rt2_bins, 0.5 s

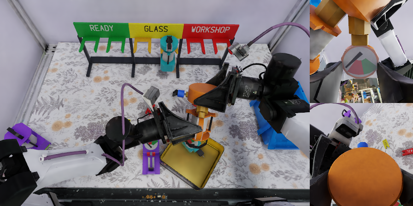R 302 -118 263, 23 97 -10, 78 -25 -58, 87. L 201 -97 252, 29 -94 16, -16 12 98, 56. Camera 14 7 708, 50 0 -87, 1 -100 1

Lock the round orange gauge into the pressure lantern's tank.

0 125 129 128 129 131 131 134 132 129 129 127 128 130 218
